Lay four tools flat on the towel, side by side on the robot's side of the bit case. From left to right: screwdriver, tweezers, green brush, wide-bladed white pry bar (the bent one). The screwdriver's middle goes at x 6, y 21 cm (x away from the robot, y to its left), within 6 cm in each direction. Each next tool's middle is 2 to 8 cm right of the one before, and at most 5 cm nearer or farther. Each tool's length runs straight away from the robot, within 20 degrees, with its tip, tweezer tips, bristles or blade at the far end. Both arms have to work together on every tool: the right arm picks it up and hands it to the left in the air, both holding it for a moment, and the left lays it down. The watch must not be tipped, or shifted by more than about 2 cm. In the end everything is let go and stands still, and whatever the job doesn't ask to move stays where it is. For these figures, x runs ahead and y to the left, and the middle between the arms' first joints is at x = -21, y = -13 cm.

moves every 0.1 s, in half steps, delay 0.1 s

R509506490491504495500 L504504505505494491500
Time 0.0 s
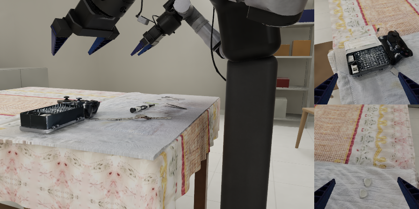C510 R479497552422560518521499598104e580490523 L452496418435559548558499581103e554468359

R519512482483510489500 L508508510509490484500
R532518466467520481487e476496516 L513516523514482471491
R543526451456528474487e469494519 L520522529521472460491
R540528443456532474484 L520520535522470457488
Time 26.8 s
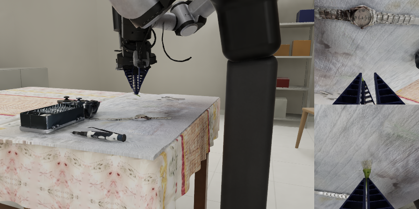C510 R487533487505599485595500531005e533459541 L487524469495597525402500480023e496466385

R501488454498526501497 L504496520503510501500
R500492478498514501497 L503498512
R502496493
hold
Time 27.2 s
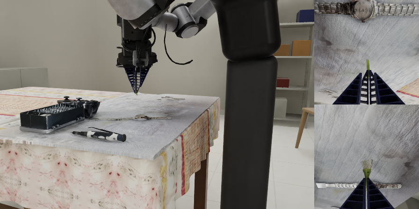C510 R487531479502599483599501515005e533462538 L488524472496596526401500485023e495466387

hold
hold
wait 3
L499506503
L497514503
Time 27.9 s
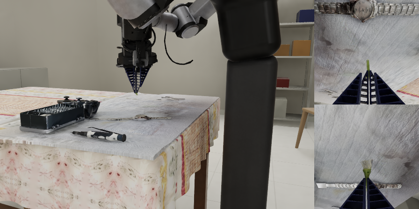C510 R487530479502599483599501515005e533462538 L488524472496596526401500485023e495466387

L498526507
L501536508
L502532506
L503524501
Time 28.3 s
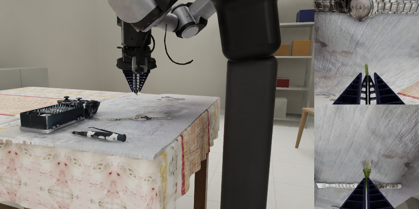C510 R487530479502599483599501515005e533462539 L487529474496596526401500485023e496468388

L503512501497500499477
L504506499497500499477
L500502500500500500490
hold
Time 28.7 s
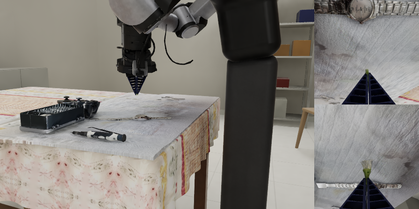C510 R487530479502599483599501515005e533462539 L487531474496597526401500485004e496469389

hold
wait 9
R500500500500500500524
R500500500500500500524
R500500500500500500517
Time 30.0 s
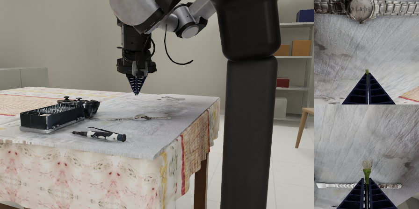C510 R487530480502599483599501515018e533462539 L487531474496597526401500485004e496469388

hold
hold
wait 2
R499490503
R500478506502502499500
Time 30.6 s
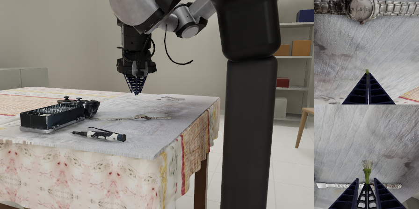C510 R487530479502598483599501515027e533462539 L487531474496597526401500485004e497469388

R509476524503518497500 L499502486499490498497
R517480538505534496500 L497504469497480499497
R529496553507550495500 L494510440496462500497
R535506557507558497500 L495512420497448497497
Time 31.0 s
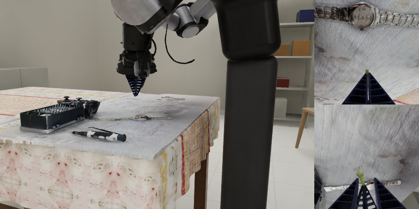C510 R489526485501599485600499496027e536461543 L487532469494597524403500474004e499469385

R541514561507560495500e550508551 L497516409497444497497
R541512561507562495500e549504549 L493514406497442499497e567510440
R541514561507562497500 L494514408498442501497e574510443
R542514559506562498500 L494516408500442500497
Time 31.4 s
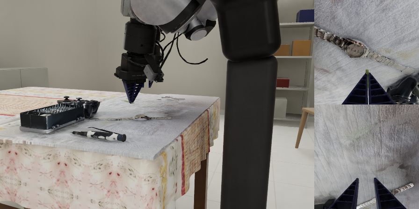C510 R496528497498600491587498451027e546463553 L485535451486597517423500437004e510470373

R540512559506562500500 L496516407501442502497
R539512562506562500500 L493516406501442504497
R540512559504562500500e559498535 L496522420503454503497
R541514561503562501500e558494533 L494530429503464503497e590508478
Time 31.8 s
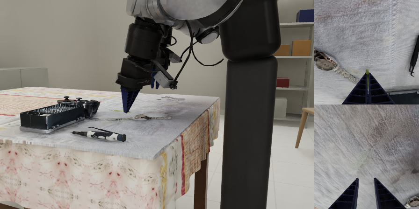C510 R504530510495600497555500416027e559466559 L483538432478597511455500411004e524469363

R541514561503560503500 L497536449501480502497e578518495
R541512561503564503500 L500540468500490500497
R540512559503564503500 L499526486
R541512561502562506500 L499516492
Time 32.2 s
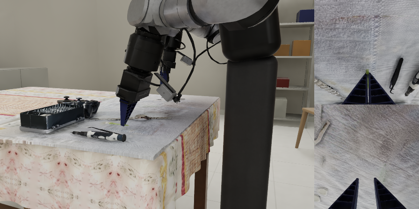C510 R512533523492600502510503401027e572466564 L482545423475597509466500406004e535470360

R543512560502562506500 L499506498500500500519
R543514560500564506500 L502502499500500500519e513508506
R540514559500562506500 L503502501502500499514e516508507
R539512560501560508500e586534456
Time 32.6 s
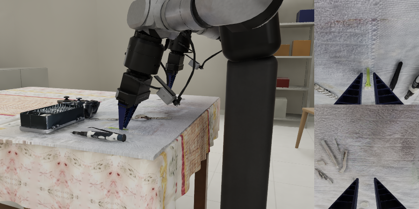C510 R519535535489599508463503407027e586468564 L482546423476597509466500406020e537471361

R530508544500544506500e572542444
R528510528497532503500
R510504515499516503500
R506502504e508508486
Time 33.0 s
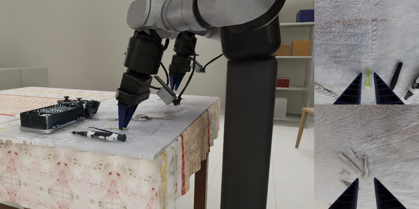C510 R524537543487599511439501421027e597473557 L482546423476597509467500406022e538471361

Re504508488
hold
hold
hold
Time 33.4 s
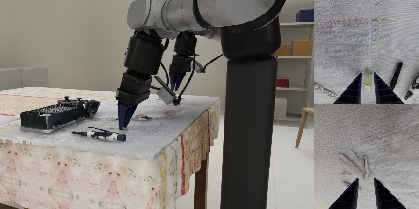C510 R525537543487599511438500422027e599474555 L482546423475597509467500406022e538471361

R503508501 L500488500
R503516501 L500476500
R502532499e514526458 L497462499
R504544499e519536443 L498456501
R506540498 L496468501e501504504
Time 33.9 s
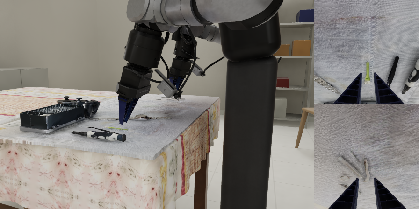C510 R524541543486598511438501421027e600476551 L483541422476597509467501406022e537470360

R503532503 L495486504e505508507
R503520501e507520463 L498496501
R504512499e508522454
R504506499499502498473 L499494509497510499500
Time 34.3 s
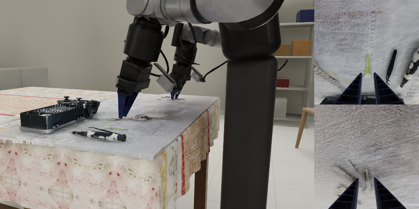C510 R525546543487598511438500421027e602480545 L482538423476597509467501406022e536470360

R503504501500500500473 L500492517495520498500
R501502502500500500486 L497484536492540497500
R501502502500500500494e500510478 L497478548489558494500
R501490502499500498494e499512477 L492472557491566495500
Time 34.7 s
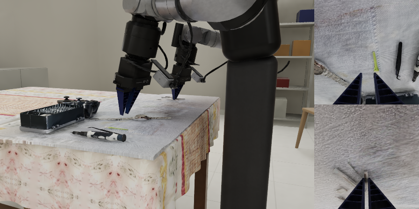C510 R525547543486598511438500421007e602481542 L483536428481598510447498415022e529470362

R504478499499502498494 L491472559491566495500e419496534
R483462479500488500494 L492474557492566497500e423494539
R471456460500476500494 L494474560496568495500
R450464427499456498494 L491476555496568495500
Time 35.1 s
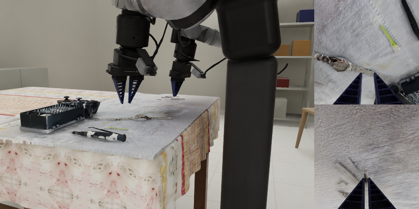C510 R524542541488599510442502419007e599482540 L483531440491599511412498452022e512468369

R439478404497442497494 L490476556498566494500
R432482393497436499494 L495480558500566496505
R435484394499436498494 L493486559502566495505
R434484391497436499494 L495490558504566494500e444474550
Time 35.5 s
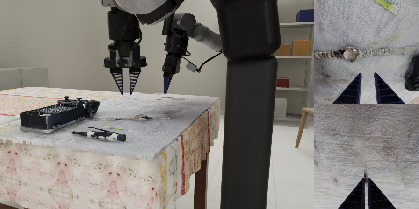C510 R512537522487599504479501402007e584484541 L482527452502599513400502501025e499465378

R432484393498436501494 L493490559505566496500e448472553
R433482395499438503494 L491490555506566498500
R432482393499438503494 L495490558509566496500
R433484395500438504494e399468484 L495492558511562496500
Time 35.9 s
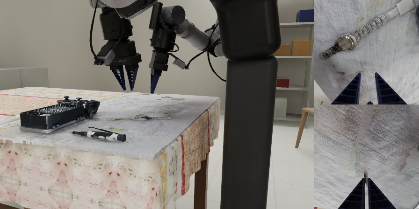C510 R499534500487599497525500403007e564482538 L482525464513598514413504550026e489461390

R434484397498438505494e402460485 L495492558512560497500
R449486425500454504494 L495494543510546498500
R465490449500470504494 L496494527506530498500
R485496474499484503494 L499498513502514499500e488484513
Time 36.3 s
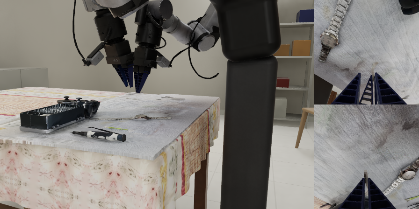C510 R488531482487599491559500419007e548477535 L481524474520597515439501579026e485459400

R495498487e487488505 L500498504e492488501
R498498494e490490506
R496498500
R499498496
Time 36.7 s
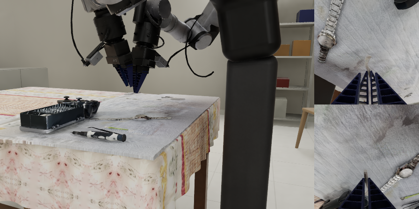C510 R487531480487599490562500422007e545475535 L481524475521597515442500581026e484457402

R499498496
hold
hold
hold
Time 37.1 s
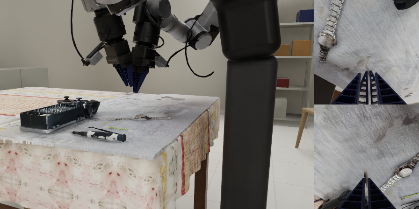C510 R487530480486599490563500422007e545475535 L481524475521597515442500581026e484457402

hold
L501506502
L503514503
L509526505
L511536506
L510532505
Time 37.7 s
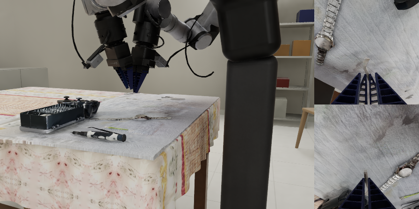C510 R487530480486598490563500422007e545475534 L481527476521597515442500581026e485459402

L508524503
L505512502500500500474
L504506500500500500474
L503502501502500499487
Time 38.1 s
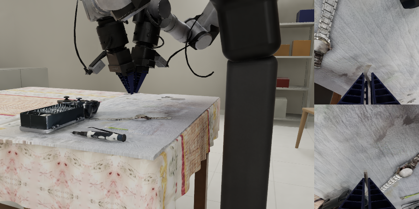C510 R487530480486599490562501422007e545475534 L482530476521597514442500582013e486460403

L503502501502500499489
L503502501500498500489
L501502502500498500489
hold
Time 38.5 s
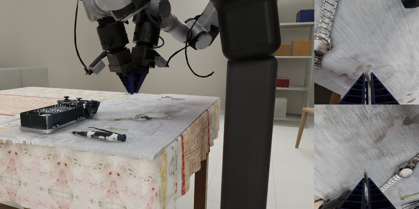C510 R487530480486599490562501422007e545475534 L482531476521597515442500581012e486460403

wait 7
R499500498500500500521
R499500498500500500521
R498500501500500500515
R500502506
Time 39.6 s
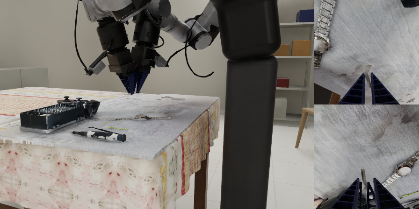C510 R487530479486598489563500422026e545475534 L482531476521597515442500581012e486460403

R500502506
R500502506
R500502504
R500492506
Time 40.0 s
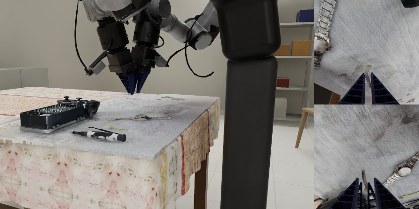C510 R487530479486598489563500422027e545475535 L482531476521597515442500581012e486460403

R502482506
R510468520 L499502486500512500490
R517462538e497468557 L499506470499522503490
R524466566e512464579 L494512442497540503490
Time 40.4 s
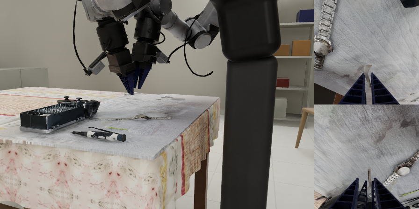C510 R489526483487599489562500422027e545473538 L482531474521597514447500585012e486460402

R526470582 L495516422499558503490
R525480563 L491518411499560503490
R517488543 L495520410498562501490
R509494518e502472533 L497520411497562499490
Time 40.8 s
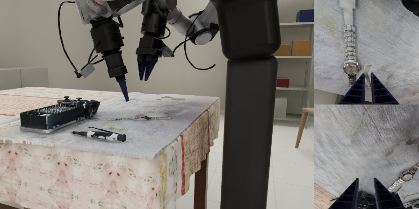C510 R493521497486599490563501422027e550468551 L481534458522597504486499599012e485457396

R503498503e489468528 L495518412497562497490
L496524418498554494490
L496530424498544494490
L498538445499524496490
